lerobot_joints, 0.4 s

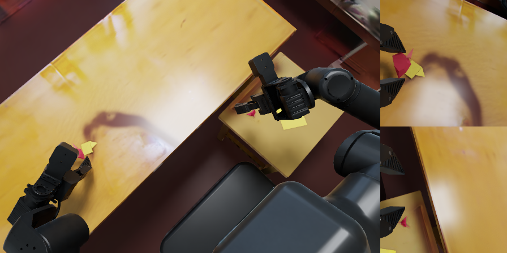R joints 35 -42 -21 -137 -112 53 -67, 280 -305 5, 34 5 -94, -22 -97 -13, 55. L joints -28 46 -33 -121 -21 58 -66, 495 182 73, 41 -29 -86, -90 -28 -33, 43. Camera 198 21 904, 16 -16 -97, -69 -72 0
{"right_j1.pos": 34.6, "right_j2.pos": -41.7, "right_j3.pos": -20.7, "right_j4.pos": -136.6, "right_j5.pos": -112.2, "right_j6.pos": 52.9, "right_j7.pos": -66.5, "right_grip.pos": 51, "left_j1.pos": -28.0, "left_j2.pos": 46.3, "left_j3.pos": -33.2, "left_j4.pos": -120.8, "left_j5.pos": -20.7, "left_j6.pos": 58.0, "left_j7.pos": -66.3, "left_grip.pos": 40}

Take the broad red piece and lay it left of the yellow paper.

{"right_j1.pos": 37.8, "right_j2.pos": -31.9, "right_j3.pos": -19.6, "right_j4.pos": -128.5, "right_j5.pos": -93.0, "right_j6.pos": 45.6, "right_j7.pos": -63.6, "right_grip.pos": 51, "left_j1.pos": -47.0, "left_j2.pos": 43.5, "left_j3.pos": -53.6, "left_j4.pos": -108.6, "left_j5.pos": -29.8, "left_j6.pos": 69.6, "left_j7.pos": -80.6, "left_grip.pos": 28}
